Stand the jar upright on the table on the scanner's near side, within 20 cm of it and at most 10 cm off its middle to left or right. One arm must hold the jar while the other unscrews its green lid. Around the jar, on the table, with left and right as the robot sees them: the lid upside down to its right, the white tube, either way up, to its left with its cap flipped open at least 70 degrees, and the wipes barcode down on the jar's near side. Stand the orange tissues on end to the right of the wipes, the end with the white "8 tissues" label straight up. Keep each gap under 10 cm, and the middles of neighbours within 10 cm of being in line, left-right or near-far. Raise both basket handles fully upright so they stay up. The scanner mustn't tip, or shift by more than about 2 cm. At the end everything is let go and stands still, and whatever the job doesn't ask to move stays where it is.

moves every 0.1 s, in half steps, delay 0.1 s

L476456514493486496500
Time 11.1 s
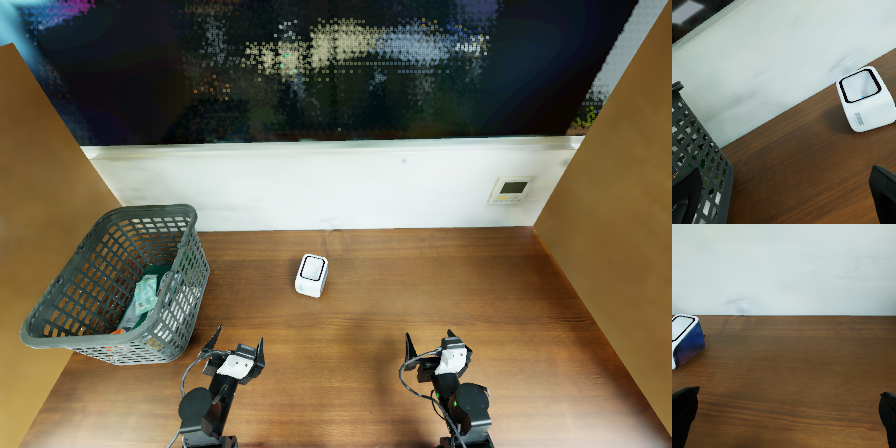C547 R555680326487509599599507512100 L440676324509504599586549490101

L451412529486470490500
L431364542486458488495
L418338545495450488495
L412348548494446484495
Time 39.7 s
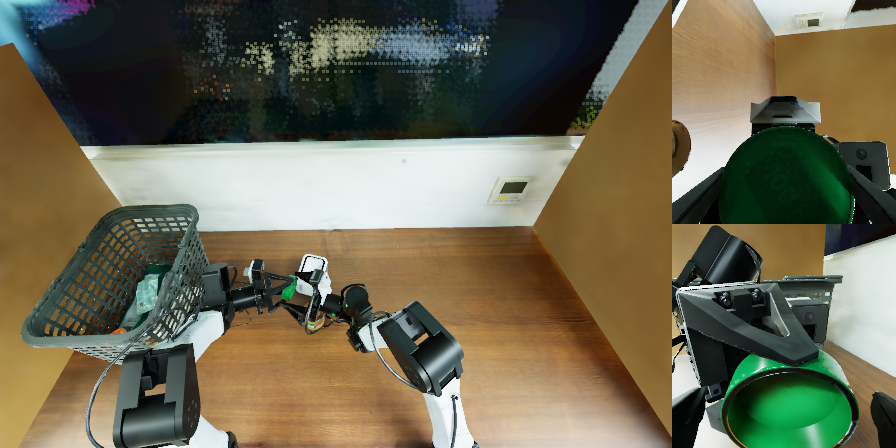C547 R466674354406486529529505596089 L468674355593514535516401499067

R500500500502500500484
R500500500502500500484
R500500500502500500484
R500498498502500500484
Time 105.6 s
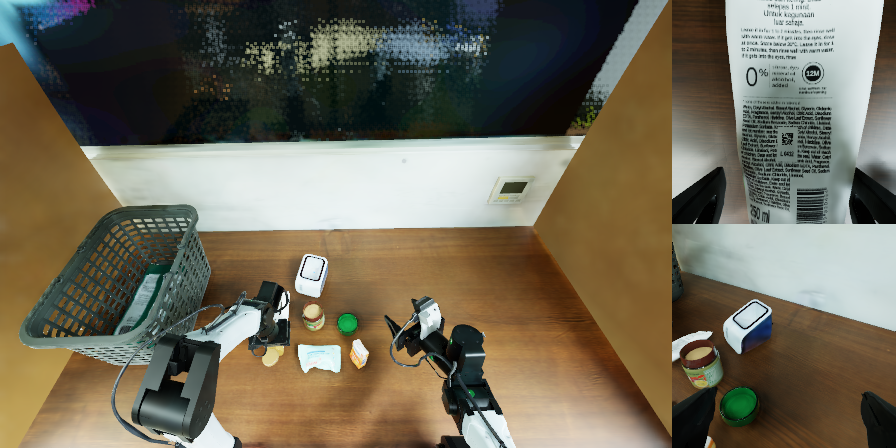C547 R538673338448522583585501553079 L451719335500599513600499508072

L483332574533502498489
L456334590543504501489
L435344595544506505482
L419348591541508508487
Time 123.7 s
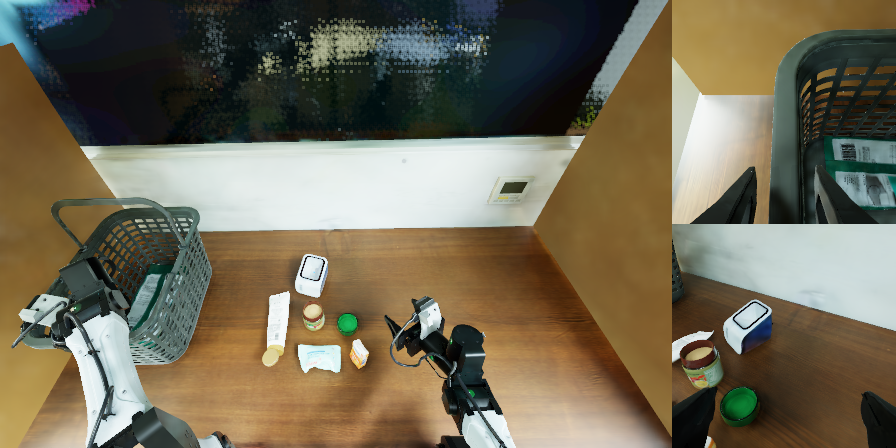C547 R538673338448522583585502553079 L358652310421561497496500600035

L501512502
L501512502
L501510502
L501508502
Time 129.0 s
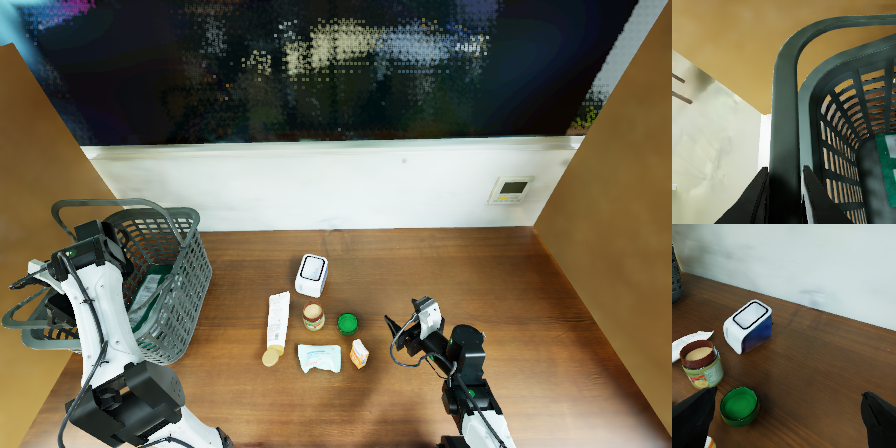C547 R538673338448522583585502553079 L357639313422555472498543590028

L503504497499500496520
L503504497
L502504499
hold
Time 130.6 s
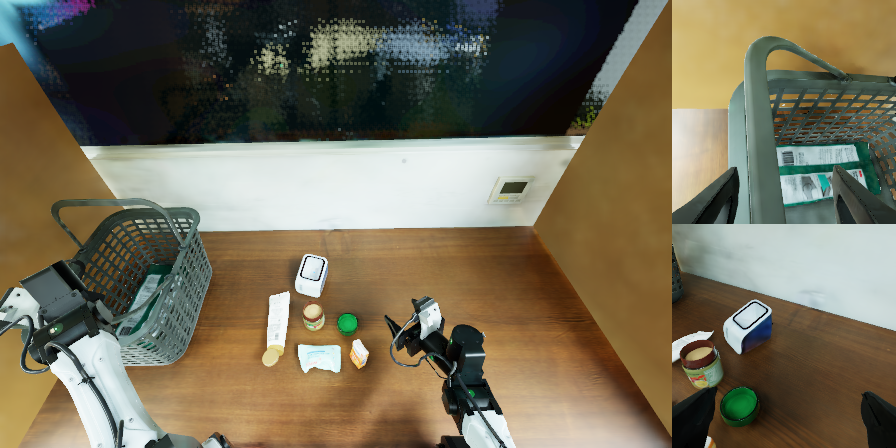C547 R538673338448522583585502553079 L358639315421554530514468594056

L534524521571534487500
L536526521572534485500
L534524521549528486500
L532524519526522486500
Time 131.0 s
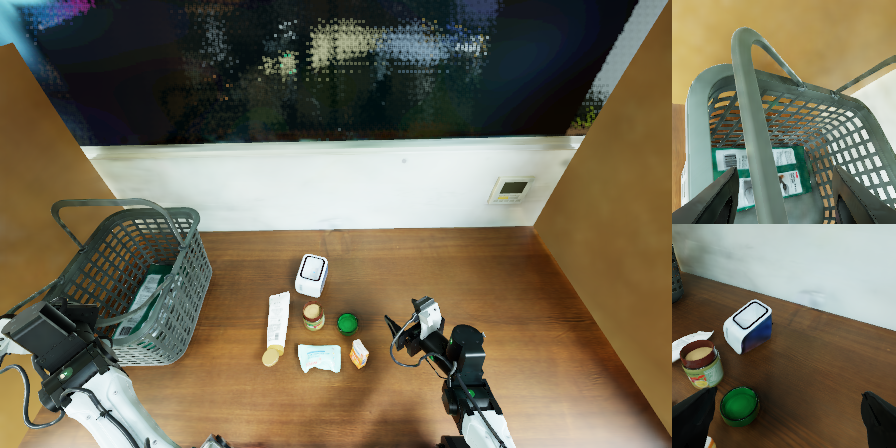C547 R538673338448522583585502553079 L359640316426537556523436573056

L523492522513514491500
L515464522505508497500
L511440530502508500500
L508422535502506509500
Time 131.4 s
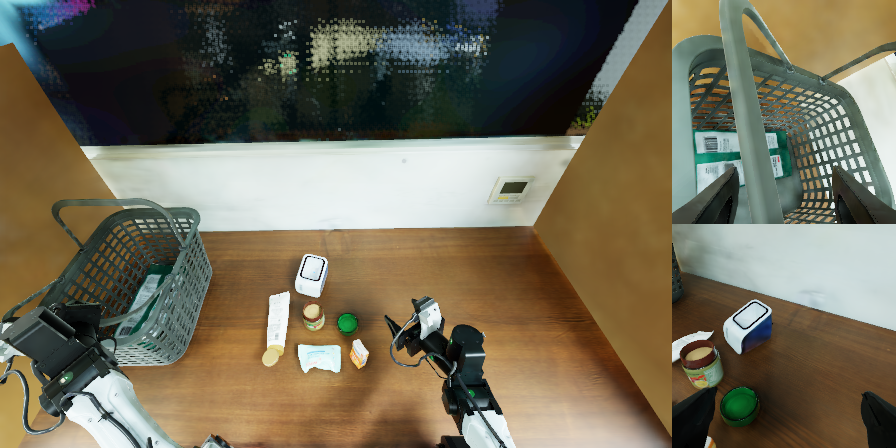C547 R538673338448522583585502553079 L362640319432538563523430567056

L506424541497506512500
L507430545494508515500
L504434549491508518500
L506440551487508519500
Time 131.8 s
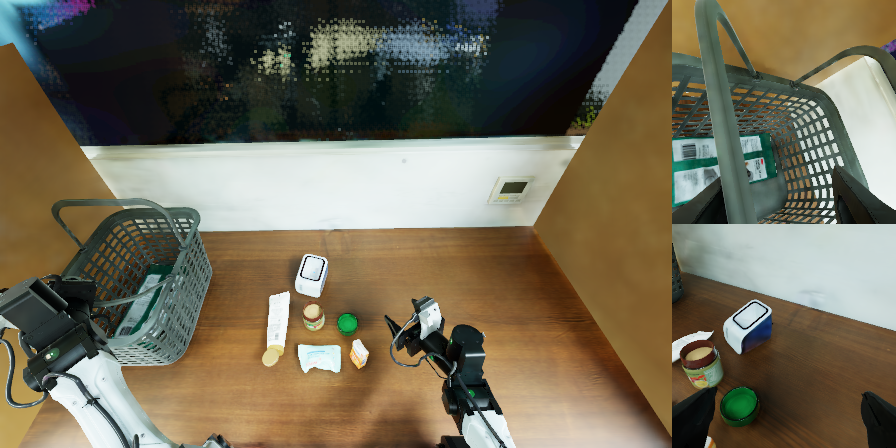C547 R538673338448522583585502553079 L362629326433537565527431568056

L507444555485508519500
L504448557484508521500
L504454559486508521500
L503460561486506521500
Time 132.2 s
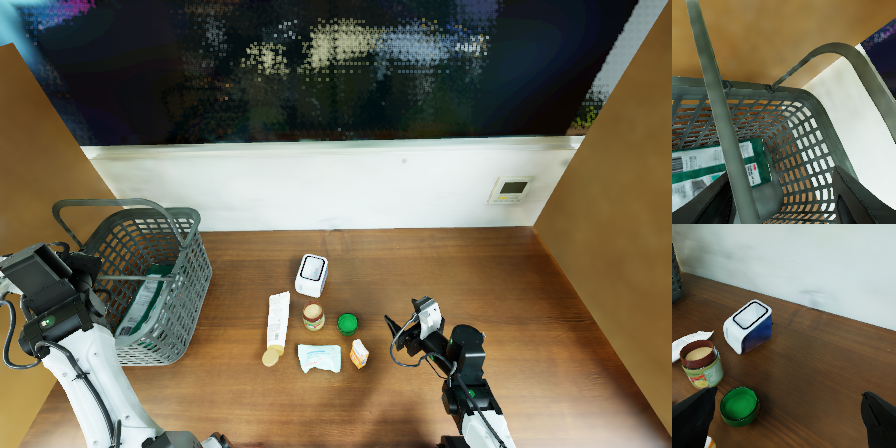C547 R538673338448522583585502553079 L363622336434537565535438571056

L504466559484506521500
L504468559484506521500
L502474550487506519500
L503478546490504516500
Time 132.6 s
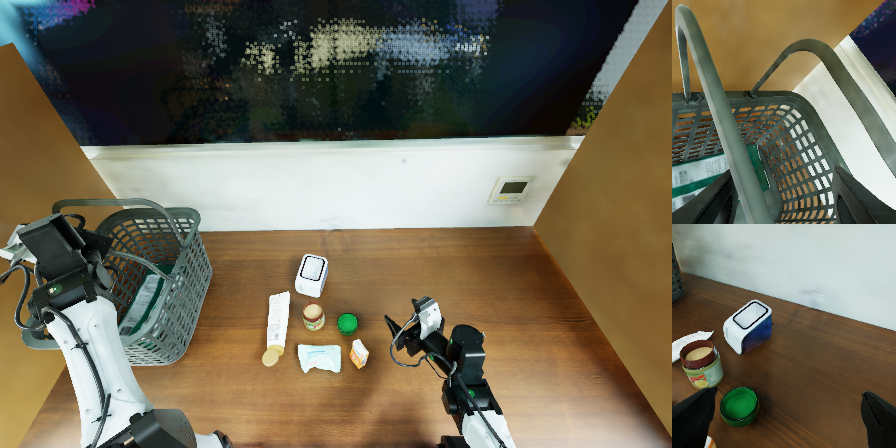C547 R538673338448522583585502553079 L363618348434538565542446573056

L502480540492504515500
L502480540492504515500
L502482523495502513500
L504482509497502512500
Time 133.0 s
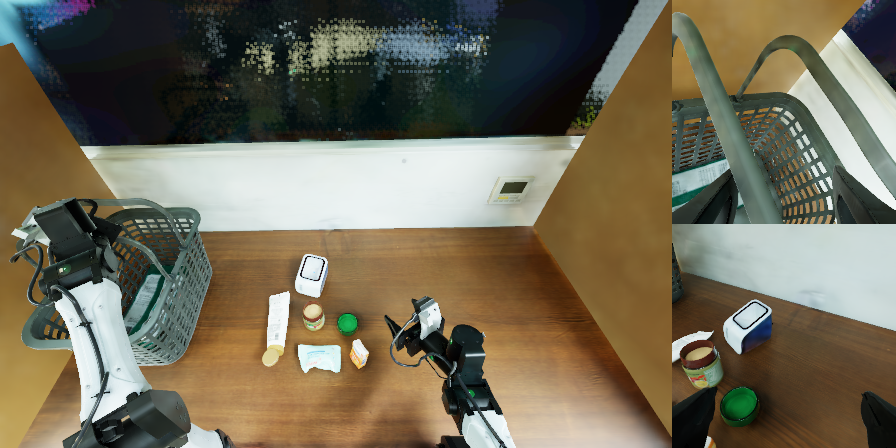C547 R538673338448522583585502553079 L363618355434538565545451575056

L505476487499500510500
L510470476500502508500
L531460458500502508500
L552450441500502508500
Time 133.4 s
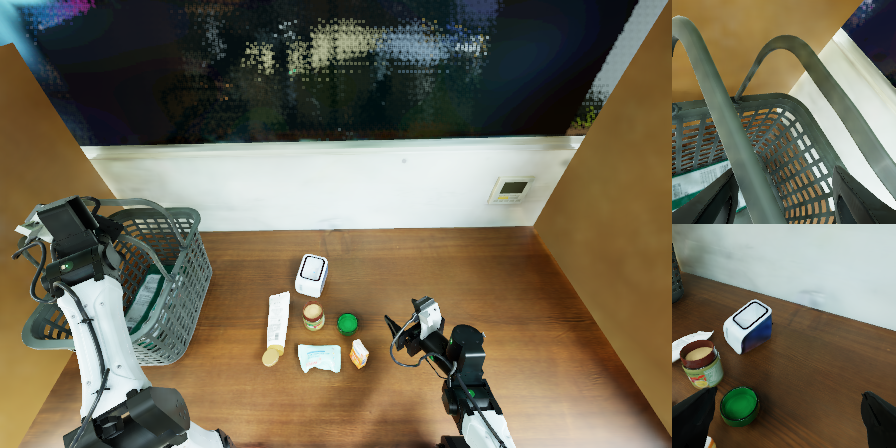C547 R538673338448522583585502553079 L363618355434539564545453576056

L571444423498504516505
L583452416493506521505
L595492409471514532512
L600530408453518540510
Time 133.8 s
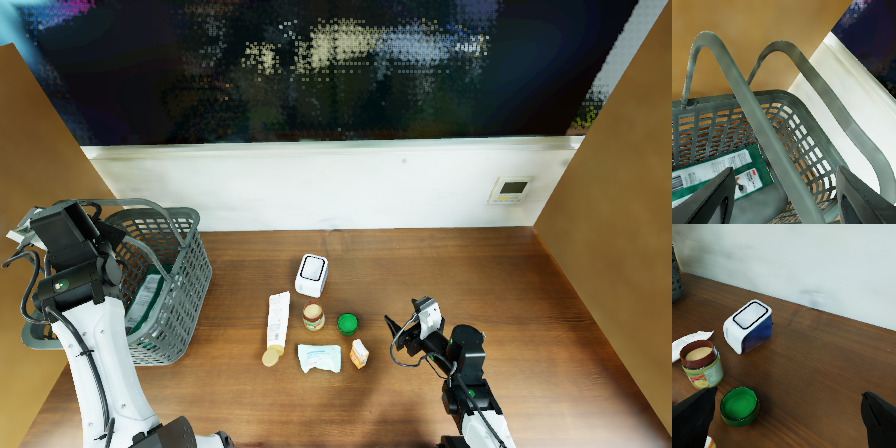C547 R538673338448522583585502553079 L375610344433535565550456575063

L600554406440526549505
L597558403438530556500
L559538430454520544500
L522520460472510528500
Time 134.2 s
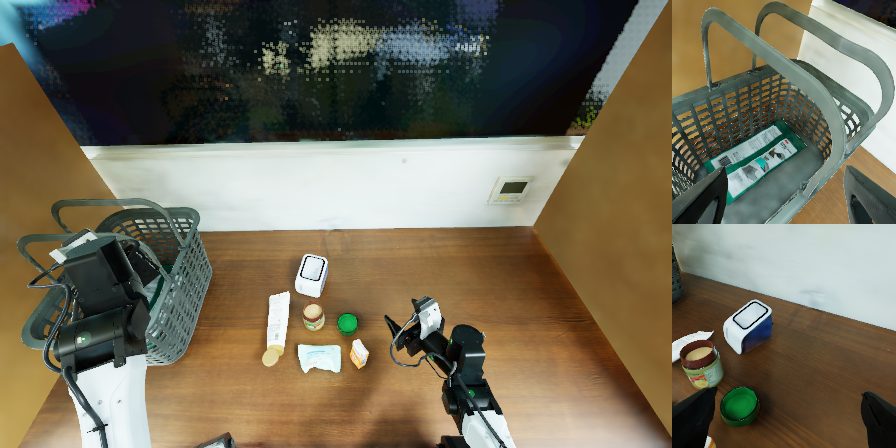C547 R538673338448522583585502553079 L393616330436538566567487573069

L497518489482502516500
L496526499485500509500
L498524500488500505500
L500520500491502504500
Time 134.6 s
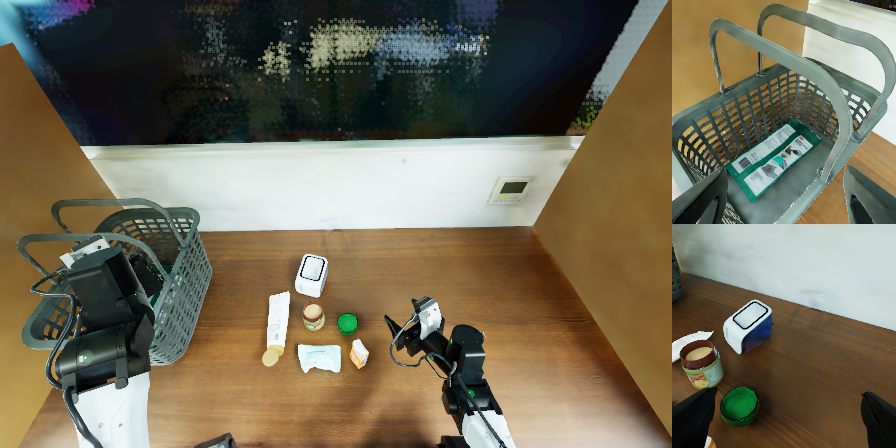C547 R538673338448522583585502553079 L394616327434537565569498572069

L500512500
L502506499
hold
L502496499
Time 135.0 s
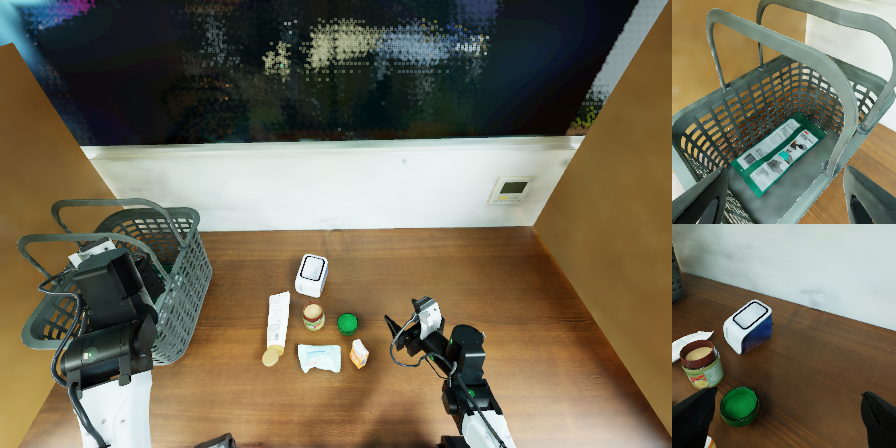C547 R538673338448522583585502553079 L394619327434539564570502572069

L500496498
hold
hold
hold
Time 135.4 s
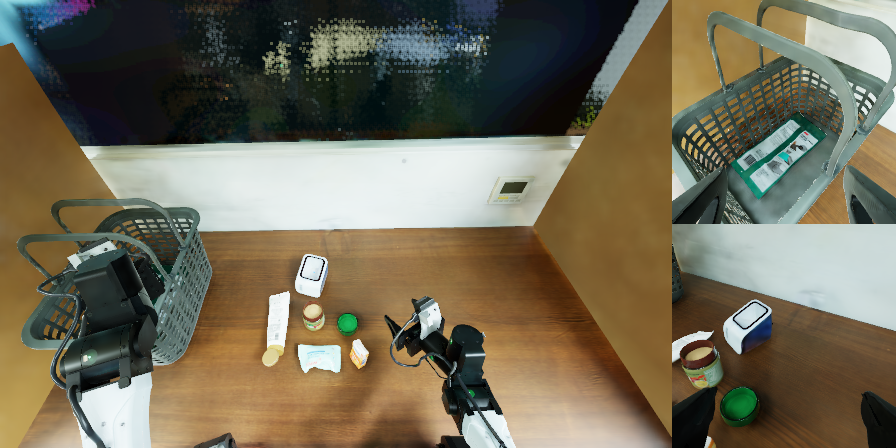C547 R538673338448522583585502553079 L394618326433538564570502572069

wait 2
L509492546500490500495
L518486591500480502495
L519474620502466507490
L509476620503452511493
L501472612511446515495
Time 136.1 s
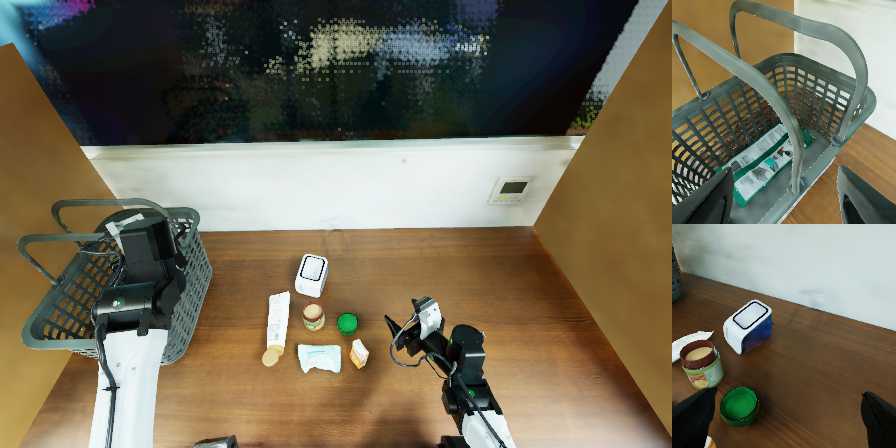C547 R538673338448522583585502553079 L400619344431540560568506573061

L497456602524442519500
L479476598530442514500
L469504599533444508500
L453518579530454505500
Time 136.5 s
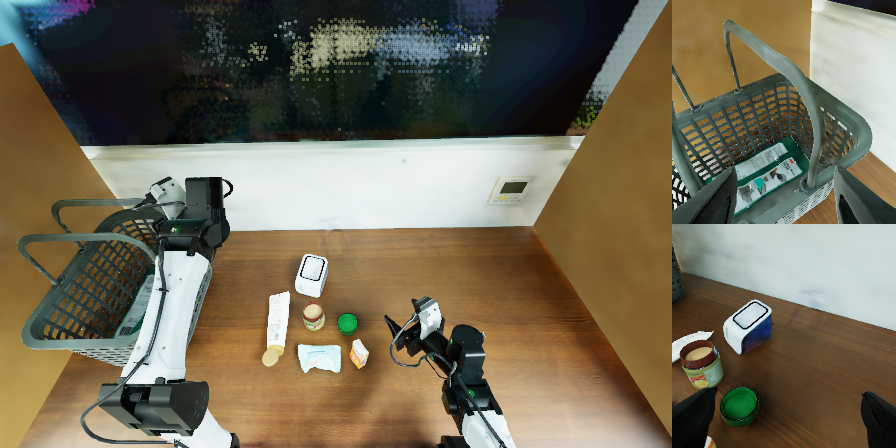C547 R538673338448522583585502553079 L401619366417533544549507587058

L447522561528464503500
L444506533522476502500
L433494514518482503500
L432494507512488503500
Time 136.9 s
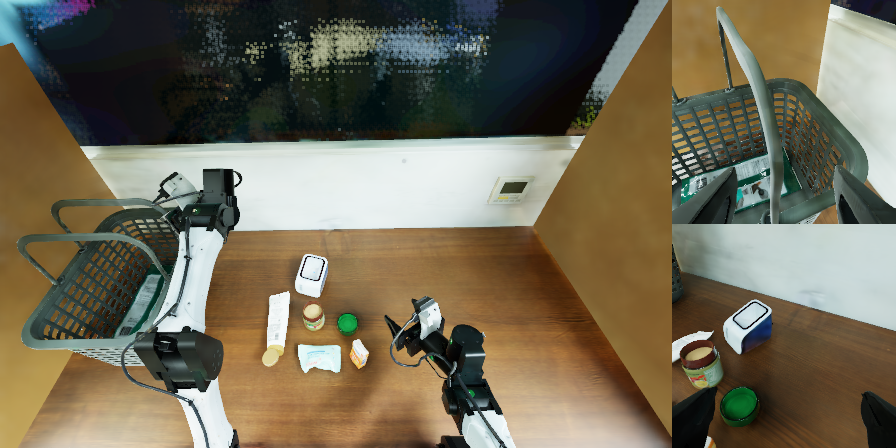C547 R538673338448522583585502553079 L395625378411528535536498593058

L435506510503492503500
L457518508494496500500
L475522508490500499500
L489522510490500499500
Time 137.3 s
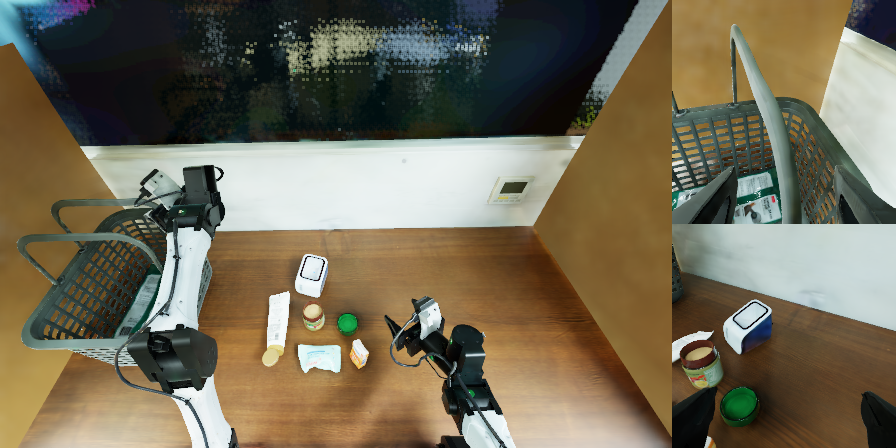C547 R538673338448522583585502553079 L387622379409525533532491594058

L491522510492500500500
L490520508494498499500
L490520506494498499500
L490516506
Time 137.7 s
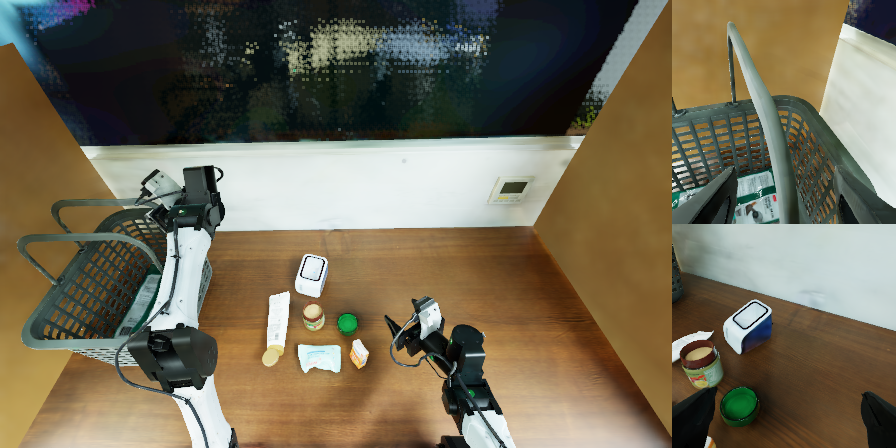C547 R538673338448522583585502553079 L386624379409526533533494594058

L493504502
L496494499
L499488498
L499488498
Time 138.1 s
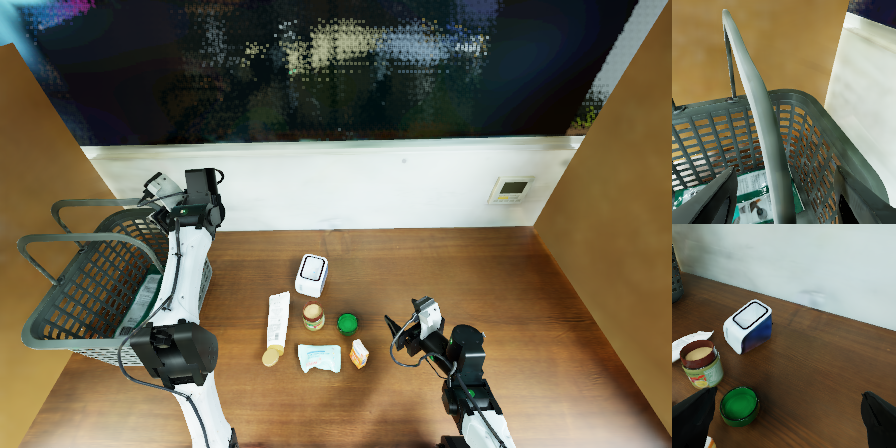C547 R538673338448522583585502553079 L385626380409527532532496595058

L499492498
L500496498
L500496498
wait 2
L499498487
L498498475
L497500464
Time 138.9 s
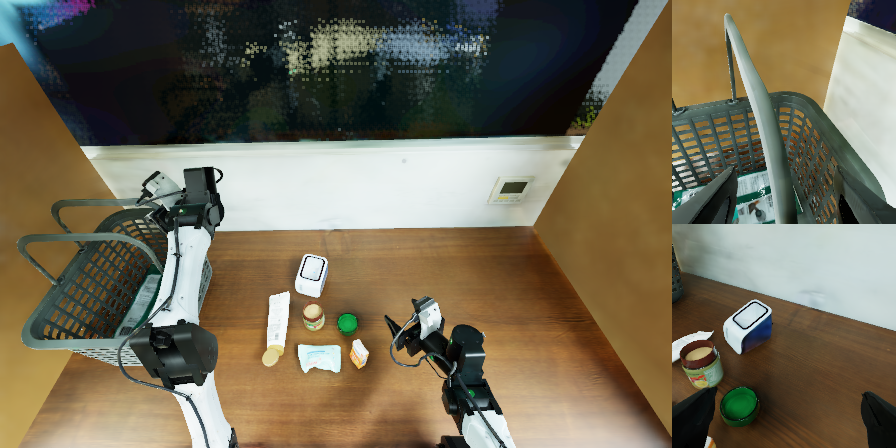C547 R538673338448522583585502553079 L385626380409527532532496595058

L497494456
L501486457
L502484461
L503490466
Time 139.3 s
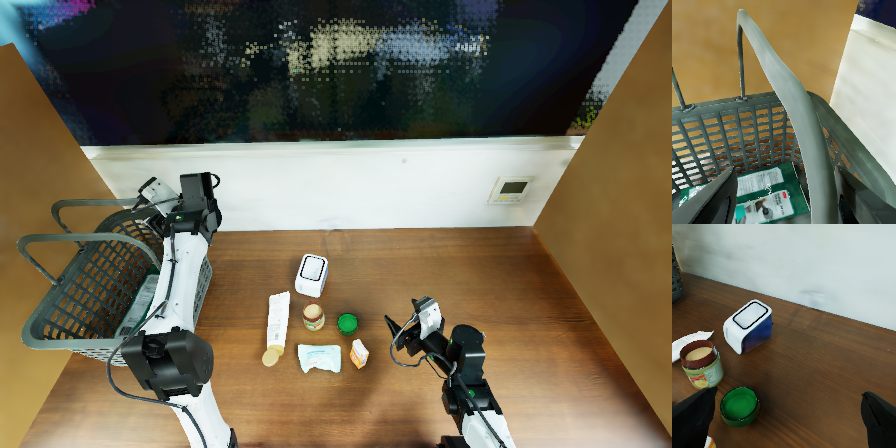C547 R538673338448522583585502553079 L384626375409527531531495595058

L502496469
L502496476
L501496480
L500496484
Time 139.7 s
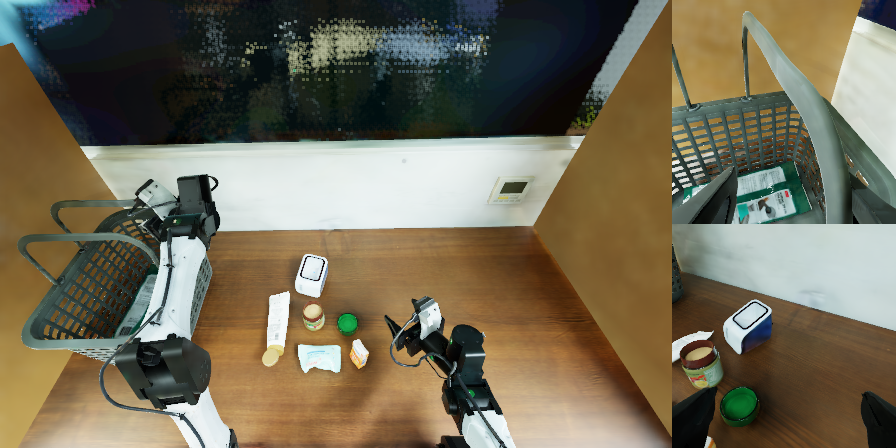C547 R538673338448522583585502553079 L385626373409527532532494595058

L500496484
L500496484
L500496484
L499494487
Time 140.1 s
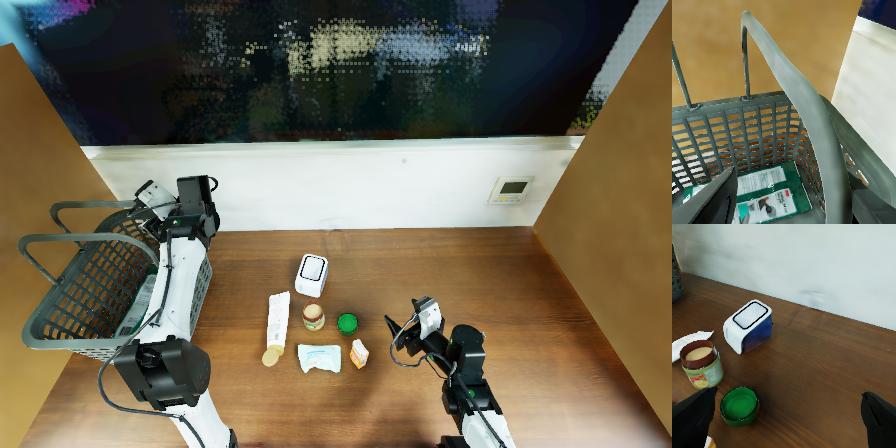C547 R538673338448522583585502553079 L385626372409527532532494595058

L500496492
L501498496
hold
hold
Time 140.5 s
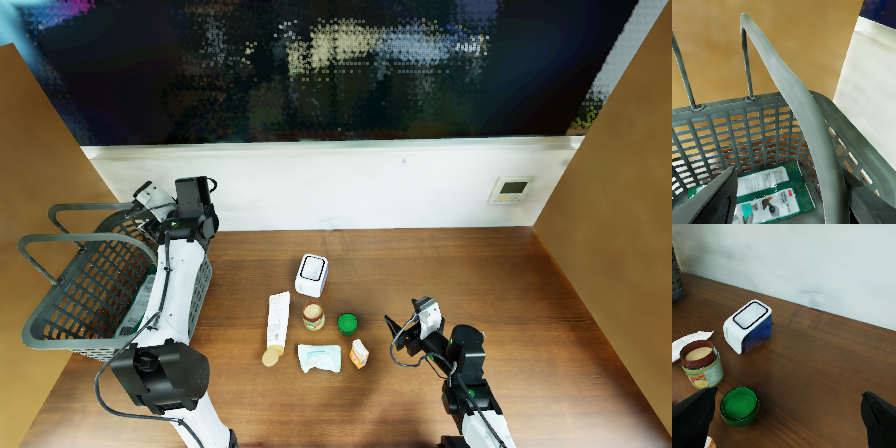C547 R538673338448522583585502553079 L385625371409527532532495595058

hold
L508498510
L513496520
L540486514
L562482509
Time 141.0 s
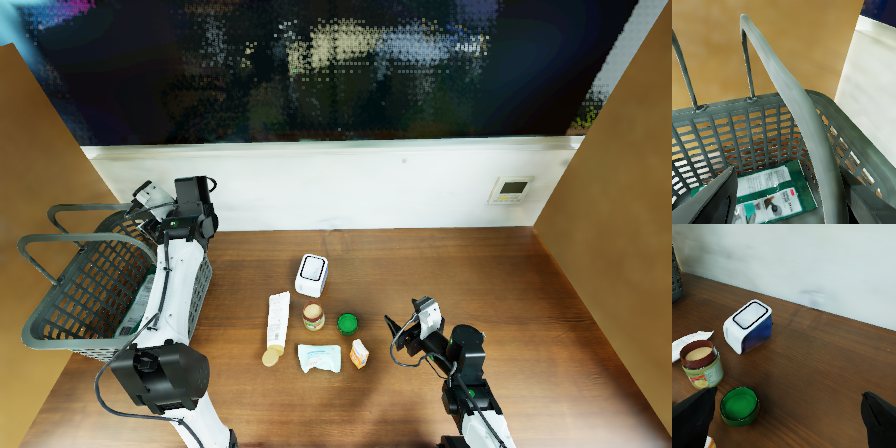C547 R538673338448522583585502553079 L385624370409527531532496595058

L587482506
L598478504508498500500
L604476504512496501513
L608472505516494500513
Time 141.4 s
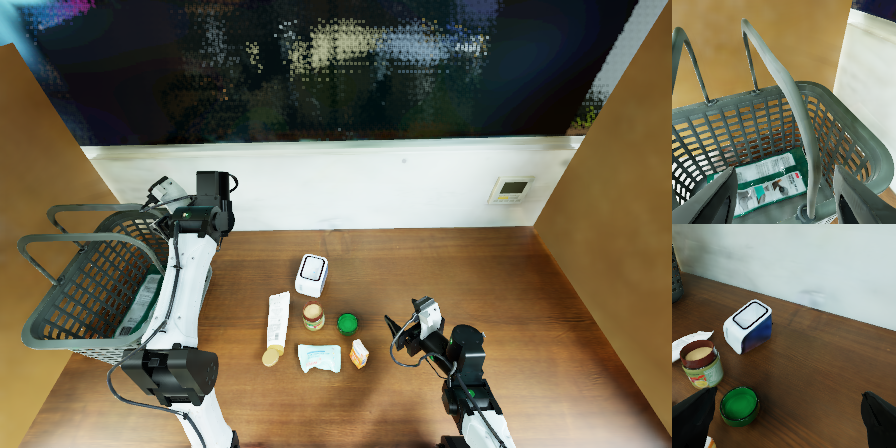C547 R538673338448522583585502553079 L398620367410529531534503594060

L575482513520494501507
L541494525531494500500
L516504518520494501500
L509506513510496502500
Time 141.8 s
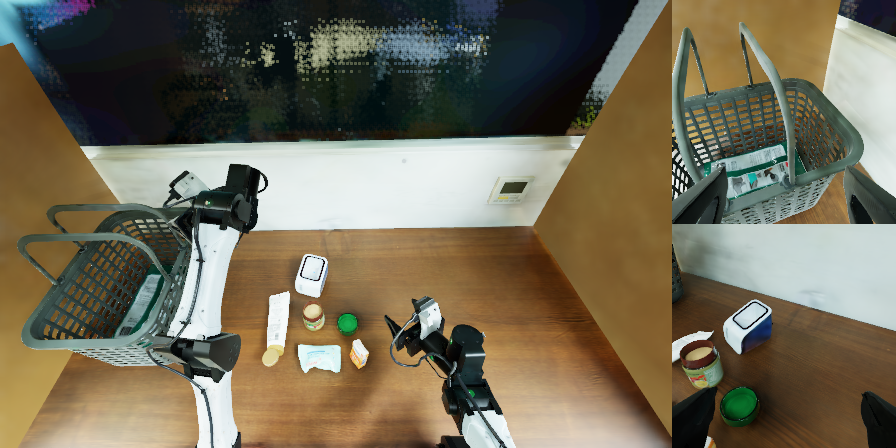C547 R538673338448522583585502553079 L409617367410528533533498594070

L510508511
L510508511
L506508510
L506510510
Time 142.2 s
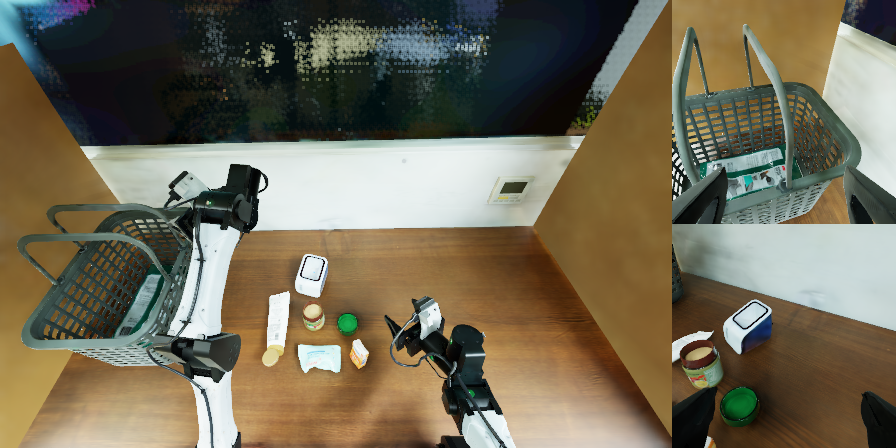C547 R538673338448522583585502553079 L409616367409526532531495595070

L506510510
L506510508
L504508507
L503506505
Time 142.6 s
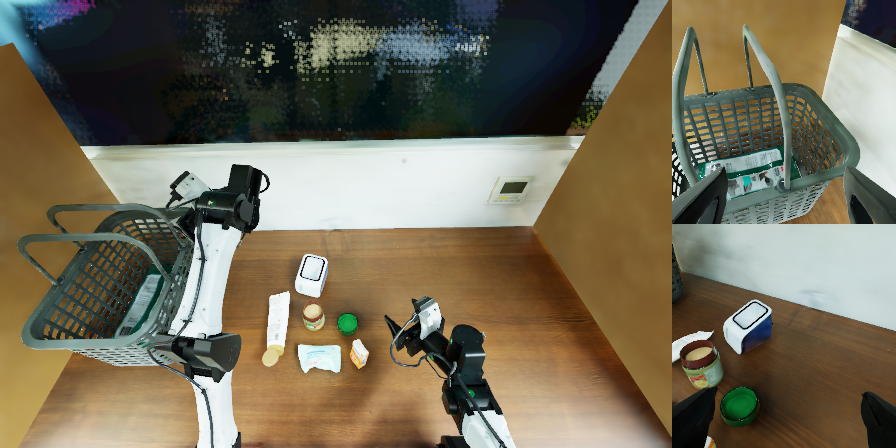C547 R538673338448522583585502553079 L409617368409525532531494595070

L501504502
hold
hold
hold
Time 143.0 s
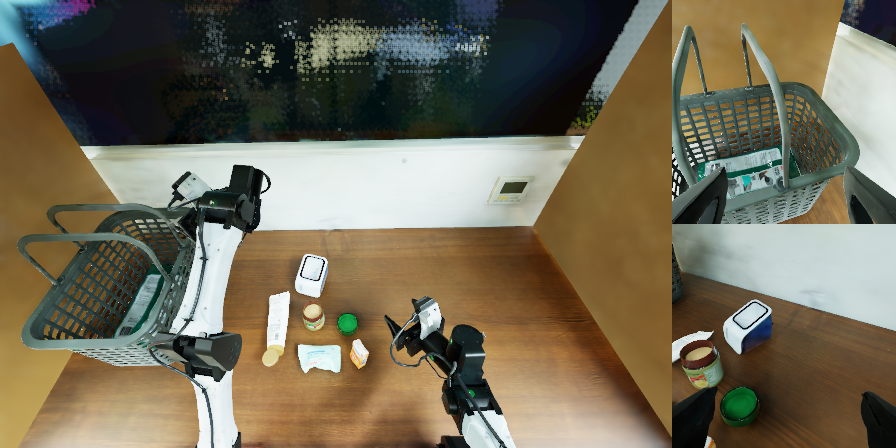C547 R538673338448522583585502553079 L409617368409525532531495595070

hold
hold
hold
hold
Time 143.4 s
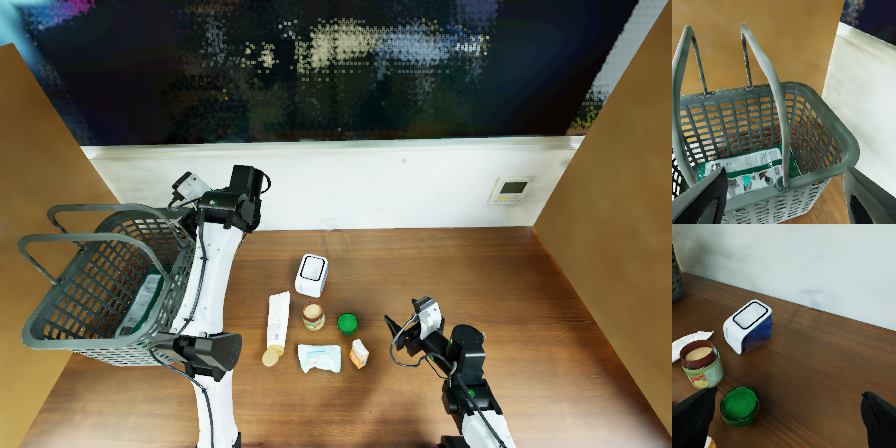C547 R538673338448522583585502553079 L410617368409525532531495595070

hold
hold
hold
hold
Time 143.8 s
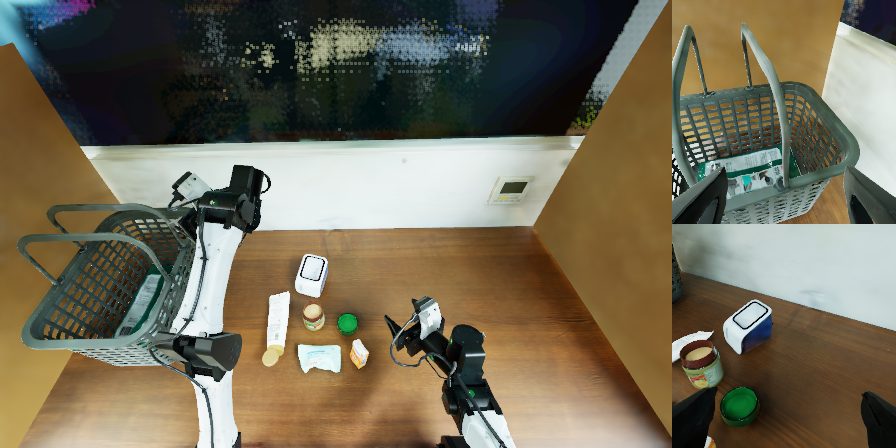C547 R538673338448522583585502553079 L410617369409525532531495595070

hold
hold
hold
hold
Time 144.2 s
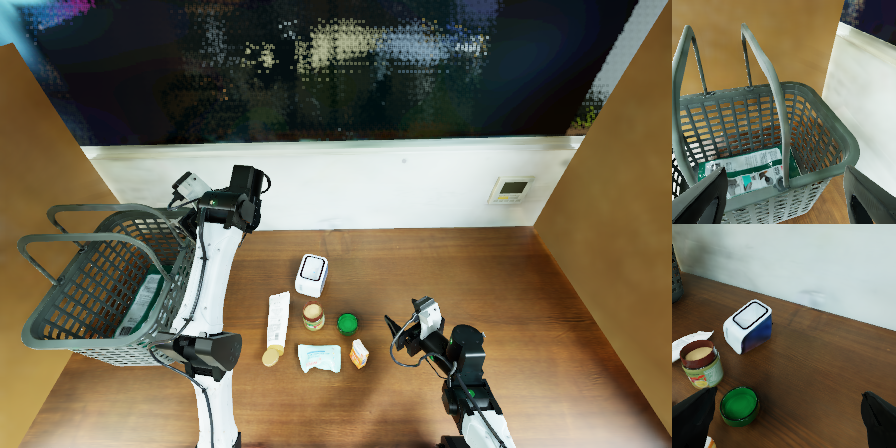C547 R538673338448522583585502553079 L410617369409525532531495595070

done
